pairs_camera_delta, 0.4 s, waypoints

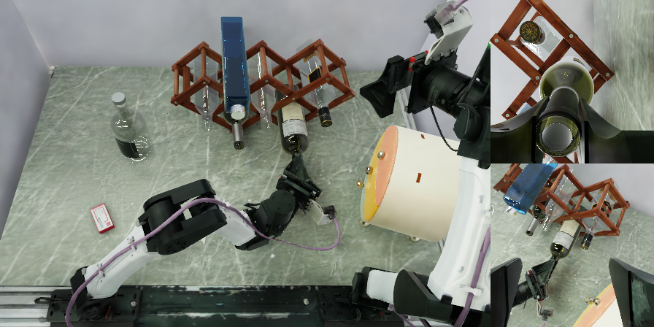R 247 -144 673, -47 -55 69, 88 -40 28, 86. L 138 0 999, 56 -68 48, -8 53 85, 28. Camera 949, 3 -51 -86

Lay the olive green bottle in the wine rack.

R: position x=-1 y=+0 z=-1 rotation rx=-0.5 ry=-0.5 rz=-0.1 grip=+1 | L: position x=+0 y=-11 z=+18 rotation rx=+0.8 ry=-1.5 rz=+0.2 grip=-28
